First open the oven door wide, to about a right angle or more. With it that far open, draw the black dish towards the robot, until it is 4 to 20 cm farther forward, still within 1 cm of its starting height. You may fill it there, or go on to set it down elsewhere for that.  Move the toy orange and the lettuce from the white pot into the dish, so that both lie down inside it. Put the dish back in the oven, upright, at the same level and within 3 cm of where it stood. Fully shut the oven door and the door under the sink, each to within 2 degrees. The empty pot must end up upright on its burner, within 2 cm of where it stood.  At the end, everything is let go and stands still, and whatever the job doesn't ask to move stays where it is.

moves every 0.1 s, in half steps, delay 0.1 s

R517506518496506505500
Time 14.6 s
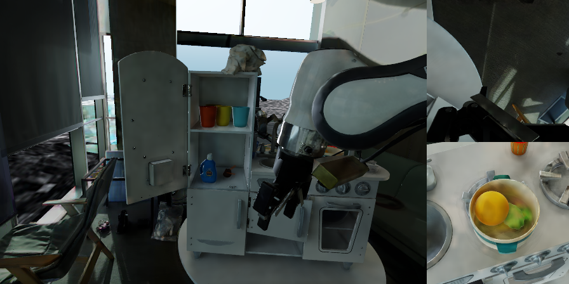C513 R535571363485598509422493437088e631481278

R535512534494514509500
R563520563489524520500
R582526584487532526500
R598532597484538533500
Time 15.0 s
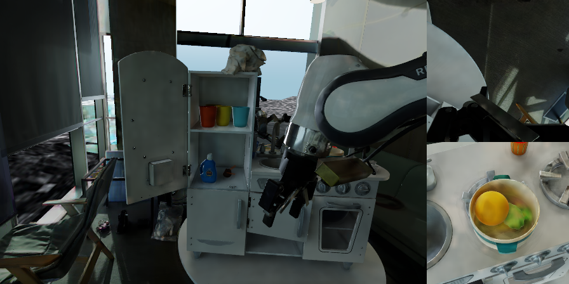C513 R540573368482598507418488444088e632481278

R606534604483540536500
R606534604483542536500
R601534605483542536500
R599536605485542535500
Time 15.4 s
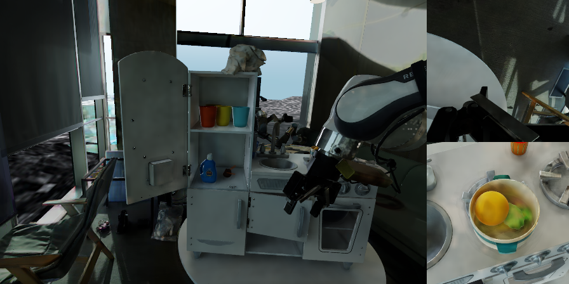C513 R557578383467594503411470466088e633481281

R597538606488544535500
R597538606489544534495
R596536604492546535495
R594534605495546532492
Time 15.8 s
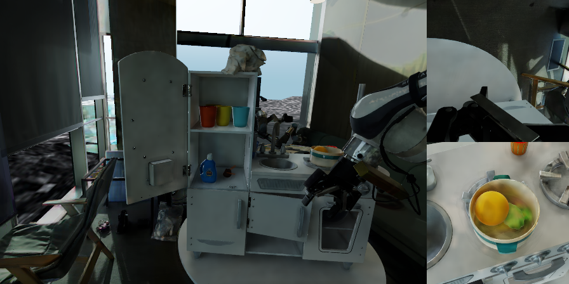C513 R573583397451587506413451490086e633480288

R594532605497546531500
R595532602499546530493
R595532600502546530500
R596534597503548529492
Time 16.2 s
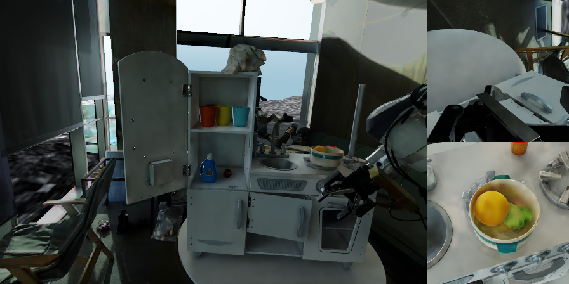C513 R588588410439577517424437513078e633479296

R593534594503548529495
R591534590504548527491
R589534587505546525495
R584532583505546525490
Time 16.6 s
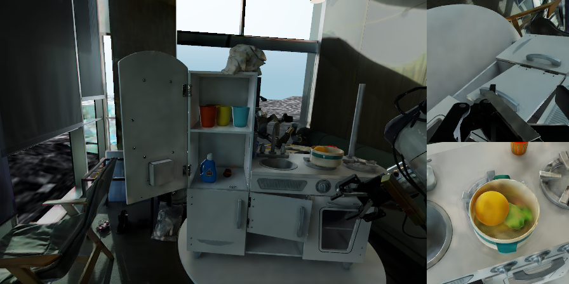C513 R602592422434566535441425531068e631479305

R584532580506546527494
R586532579508546526490
R589532577508546526495
R591532576510548525489
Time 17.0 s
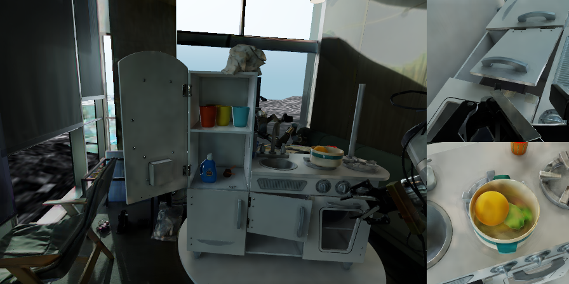C513 R614597431436555553463417542057e628480315

R593532575510548525493
R590532571509548523489
R591534569509546523495
R579530562508538519492
